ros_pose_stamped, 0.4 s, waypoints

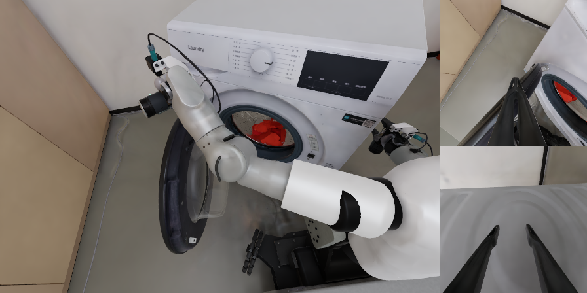R 361 -218 489, 99 -10 -11, -11 3 -99, 41. L 339 483 741, 56 37 -74, 53 -85 -1, 0. Camera -78 354 1081, 58 3 -81, -11 -99 -11
right_pose: {position: {x: 0.3609, y: -0.2182, z: 0.4887}, orientation: {x: -0.495, y: 0.556, z: -0.490, w: 0.453}}
right_gripper: {position: 0.0412}
left_pose: {position: {x: 0.3387, y: 0.4830, z: 0.7408}, orientation: {x: -0.897, y: -0.257, z: -0.343, w: 0.106}}
left_gripper: {position: 0.0000}

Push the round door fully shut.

left_pose: {position: {x: 0.2901, y: 0.5119, z: 0.7269}, orientation: {x: -0.888, y: -0.374, z: -0.241, w: 0.120}}
